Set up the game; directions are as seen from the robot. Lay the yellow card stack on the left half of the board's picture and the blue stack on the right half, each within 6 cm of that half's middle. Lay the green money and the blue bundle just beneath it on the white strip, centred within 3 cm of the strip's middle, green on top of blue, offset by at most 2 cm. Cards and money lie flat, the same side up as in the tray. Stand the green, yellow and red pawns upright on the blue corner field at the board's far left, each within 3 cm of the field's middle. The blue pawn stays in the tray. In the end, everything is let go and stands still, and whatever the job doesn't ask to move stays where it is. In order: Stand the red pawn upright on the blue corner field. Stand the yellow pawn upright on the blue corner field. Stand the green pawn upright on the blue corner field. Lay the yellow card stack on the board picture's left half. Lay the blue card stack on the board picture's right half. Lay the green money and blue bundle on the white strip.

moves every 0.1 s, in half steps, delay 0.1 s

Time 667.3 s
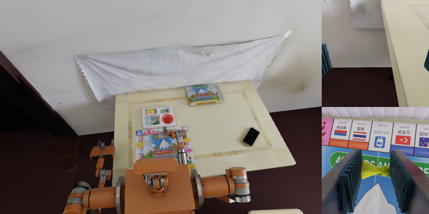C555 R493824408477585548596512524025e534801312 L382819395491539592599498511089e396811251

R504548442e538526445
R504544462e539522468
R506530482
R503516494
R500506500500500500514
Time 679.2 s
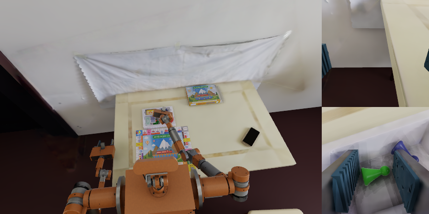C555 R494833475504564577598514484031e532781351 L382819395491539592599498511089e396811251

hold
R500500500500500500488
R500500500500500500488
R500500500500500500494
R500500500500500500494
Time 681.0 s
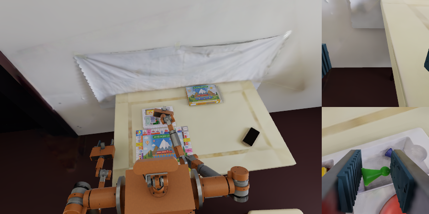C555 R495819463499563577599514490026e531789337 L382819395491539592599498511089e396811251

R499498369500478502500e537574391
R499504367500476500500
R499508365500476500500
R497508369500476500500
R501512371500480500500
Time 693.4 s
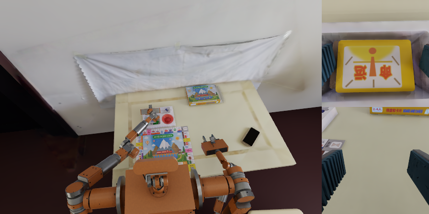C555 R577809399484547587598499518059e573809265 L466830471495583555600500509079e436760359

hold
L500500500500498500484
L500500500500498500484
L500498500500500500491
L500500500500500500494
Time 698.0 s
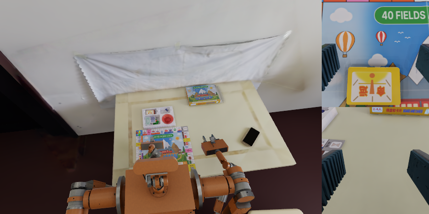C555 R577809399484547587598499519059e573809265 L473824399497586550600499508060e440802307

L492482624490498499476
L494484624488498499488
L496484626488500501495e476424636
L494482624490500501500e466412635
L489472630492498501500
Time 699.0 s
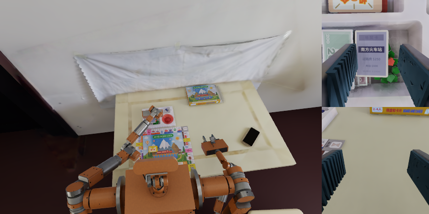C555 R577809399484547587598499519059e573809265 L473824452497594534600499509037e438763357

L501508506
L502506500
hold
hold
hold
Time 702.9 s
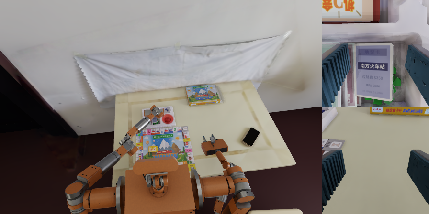C555 R577809399484547587598499519059e573809265 L475828455498594534600499510052e437753362

L500498502500500500484
L502496502500500500484
L504500500500500500492
L506500501
L504504498
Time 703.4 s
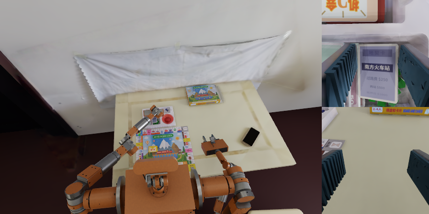C555 R577809399484547587598499519059e573809265 L474828455497594534599500510038e437753362

L500506496
L500502498
Le497490506
hold
hold
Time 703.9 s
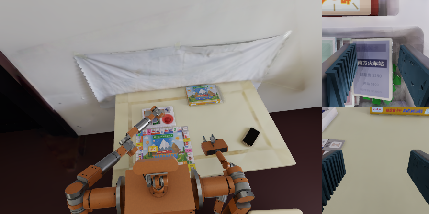C555 R577809399484547587598499519059e573809265 L475829454497594534600499509038e437753362

hold
hold
hold
L500498504500498500515
L497494508500498500515
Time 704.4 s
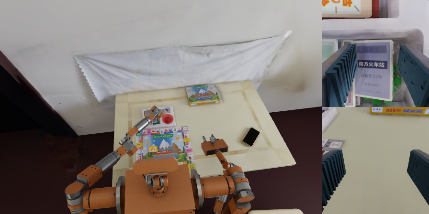C555 R577809399484547587598499519059e573809265 L474829455497594534599500510045e437752363

L497496506500500500507
L498502504
L500506500
L500506498
L500504498
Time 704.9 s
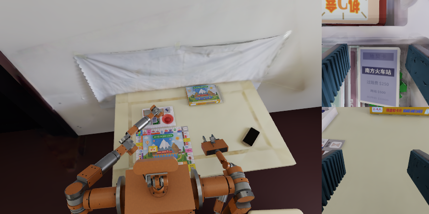C555 R577809399484547587598499519059e573809265 L473829456497594534599500511052e437751363

hold
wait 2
L500504498
L503506494
L505512490
L505518488
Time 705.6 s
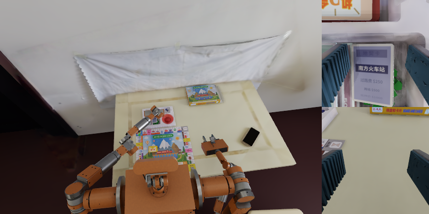C555 R577809399484547587598499519059e573809265 L476830455498594534599499510052e437752363

L501514490
L501510492
L500504496
hold
hold
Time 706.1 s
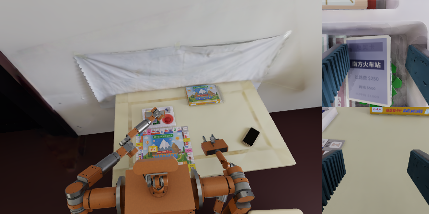C555 R577809399484547587598499519059e573809265 L476832454498594535600499510052e437755362

hold
L500498502
L500494502
L499482508
L499476514
L501482512
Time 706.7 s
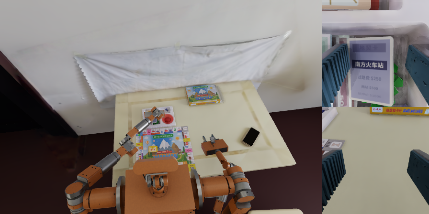C555 R577809399484547587598499519059e573809265 L474830455496594533599500511052e437753362

L499494506
L502500502
L502506498
L500504498
hold
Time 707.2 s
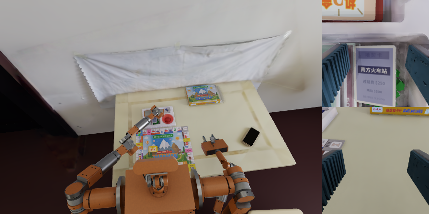C555 R577809399484547587598499519059e573809265 L475830455497594534599499511052e437751363

hold
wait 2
L500502498
L498504496
L497512492
L497516490500498502500
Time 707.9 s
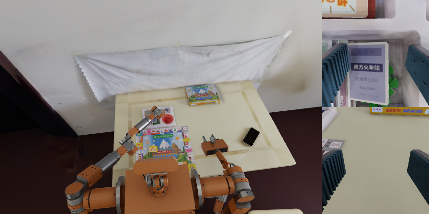C555 R577809399484547587598499519059e573809265 L476830454498594534599499510052e437753362

L499514490
L501508494
L500504498
hold
hold
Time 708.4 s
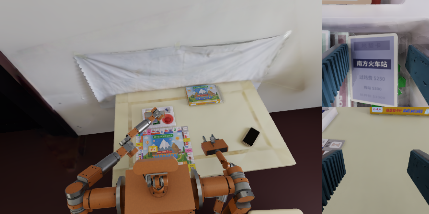C555 R577809399484547587598499519059e573809265 L475832453497594534599500511052e437755362

hold
L500502500500500500484
L500502500500500500484
L500500500500500500492
L500500500500500500495
L500500500500500500495
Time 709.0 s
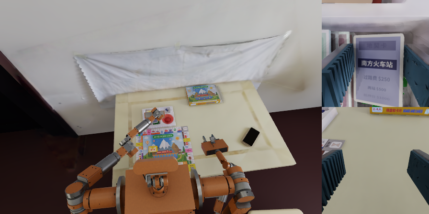C555 R577809399484547587598499519059e573809265 L475832453496594534599500511042e437755362

L500500500500498498495
L500490500500500500505
L500482500
L505464494
L509450487
L528456459500514498500
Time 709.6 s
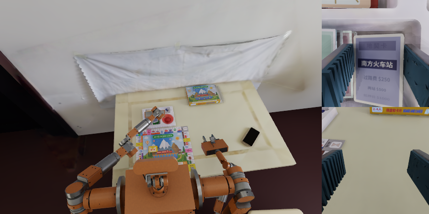C555 R577809399484547587598499519059e573809265 L477825451497594534599500511042e434759360

L547462434502530498500
L563482414502558500500e456574474
L568504398502580502500e450570473
L567510394502590502500
L567514392502592502500
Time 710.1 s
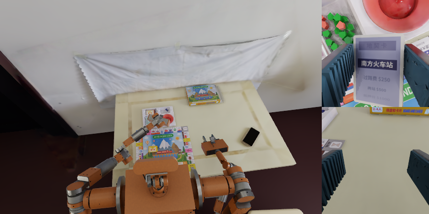C555 R577809399484547587598499519059e573809265 L495820425519593531583502445042e426774354

L565510394504590502500e489542471
L565510396502590502500e507532471
L569512396500586502500
L566514398502582502500
L555526415502558502500e533524467
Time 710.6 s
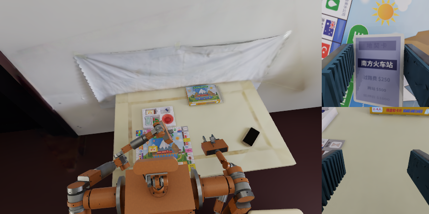C555 R577809399484547587598499519059e573809265 L511825398533594511518505402042e426782348

L545538432502530500500e544538446
L536542443498514498500
L519536468
L507522487e523520466
L501512494e525518468
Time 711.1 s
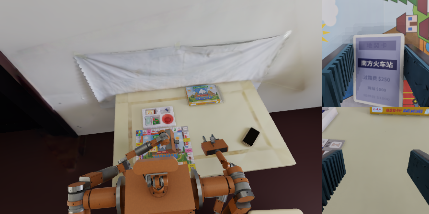C555 R577809399484547587598499519059e573809265 L518833389534594508507506400042e431787341

L502506496498498500514
L500502498500498500514
L500498500500500500508
Le507502493
Le507504491
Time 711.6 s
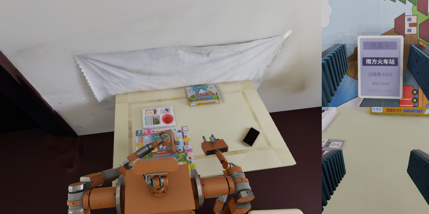C555 R577809399484547587598499519059e573809265 L518834388534594507508505400055e434789338

hold
hold
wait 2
L500488500
L500476500
L488462517500488500500
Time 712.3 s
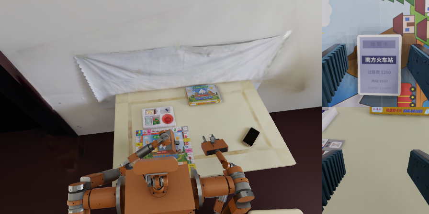C555 R577809399484547587598499519059e573809265 L518831388534594507507505400055e434788337

L475452532500478500500
L452464558498458500490e502496504
L434478580496440500490e496498504
L427488585496434500494
L423492591496432500500
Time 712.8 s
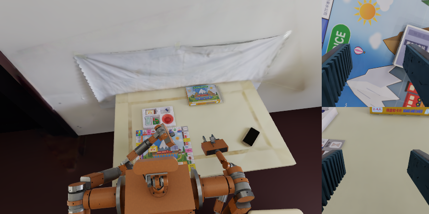C555 R577809399484547587598499519059e573809265 L503823407527594520555502417047e434785341

L421492591496432500500
L423492587496434500500e486472535
L425490589496434500500e486464543
L420488595496432502500
L418490594496430502500
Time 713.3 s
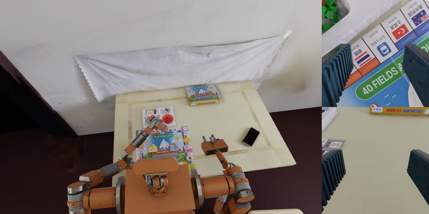C555 R577809399484547587598499519059e573809265 L479822431509596527595500469046e433776349

L419490590496432500500
L432498580498446500500
L441506572498458500500e485432551
L461518548498478502500e484448539
L479524526500494502500
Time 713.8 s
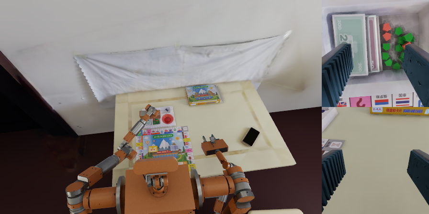C555 R577809399484547587598499519059e573809265 L466822449499596528600500507046e432764358

L495518512
L502514502
L502506500
hold
hold
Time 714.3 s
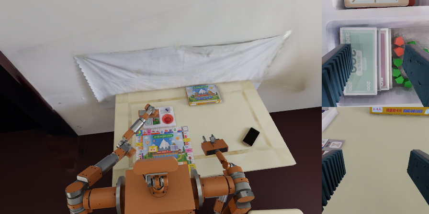C555 R577809399484547587598499519059e573809265 L465826450498596527600500507046e431761360

hold
L502506500
L502510500
L500518500
L502524500
L502516500
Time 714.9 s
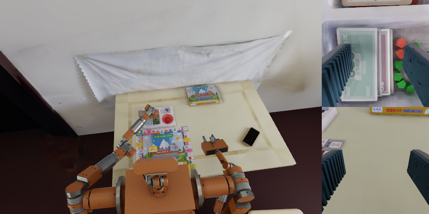C555 R577809399484547587598499519059e573809265 L465830451498596527600500508046e431761361

L500508500
L500504500
Le491494505
L502502498e493492507
L502500500
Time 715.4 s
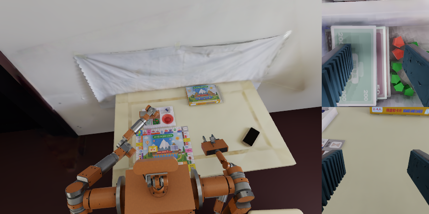C555 R577809399484547587598499519059e573809265 L467830450499596527600499507046e432760361

L508500501
L514500501
L512500501
L508500501
hold
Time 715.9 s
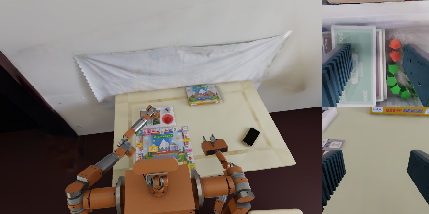C555 R577809399484547587598499519059e573809265 L468831451498596528600500508046e432758362

hold
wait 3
L502500498
L510498501
L514498501e511476507
L512498501
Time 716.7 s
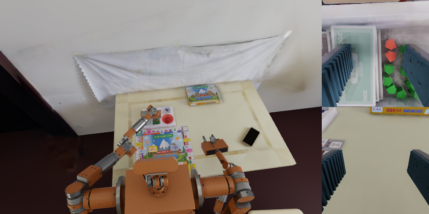C555 R577809399484547587598499519059e573809265 L470831451498596527600500508046e434757362

L508500501
L506494501
L502492500
L496486504
L491482505500498502500e491486511
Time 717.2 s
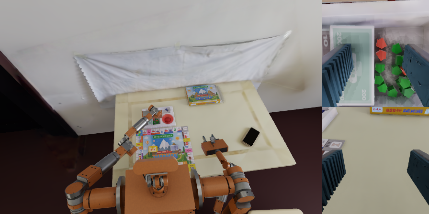C555 R577809399484547587598499519059e573809265 L471830451498596527600499508046e434755363

L479484510500500504509e483486512
L467486513500500504509
L469498507500500502505
L478508502
L490510497
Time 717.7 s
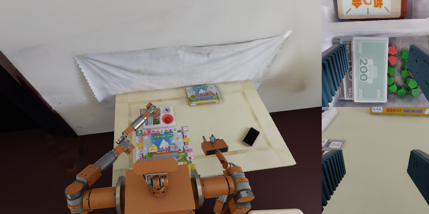C555 R577809399484547587598499519059e573809265 L466827453497596528600501508055e431754364

L497510494
L500506498
hold
hold
hold
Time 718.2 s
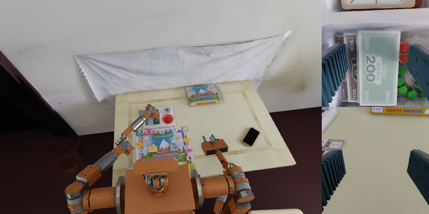C555 R577809399484547587598499519059e573809265 L465829452496596526600501508055e430756364

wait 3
L500502498
L500504496500500502500
L503510492
L505516488500502500500
L503514490
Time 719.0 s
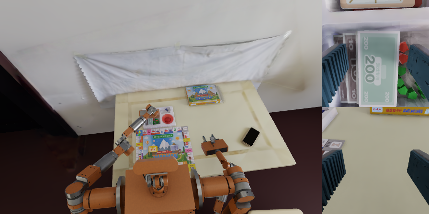C555 R577809399484547587598499519059e573809265 L466830451497596527600501507055e430757363

L501510492
L498506496
hold
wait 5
L500502498
hold
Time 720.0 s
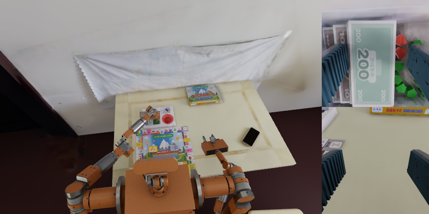C555 R577809399484547587598499519059e573809265 L466832450497596527600501507055e429759362

L500502498
hold
hold
hold
hold
L500502500500500500481
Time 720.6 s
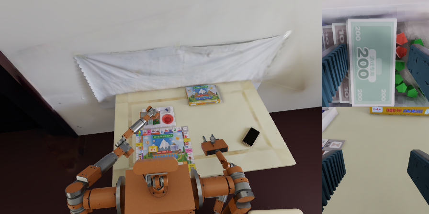C555 R577809399484547587598499519059e573809265 L466832450497596527600501507055e429760362

L500502500500500500481
L502500500500500500489
hold
hold
hold
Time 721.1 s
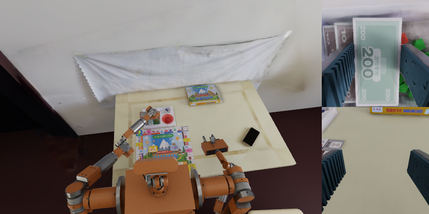C555 R577809399484547587598499519059e573809265 L466832450496596527600502507040e429760362

L500492500500500500507
L500482500
L503466494
L505452488
L516454461500508500500
L524462436500516500500
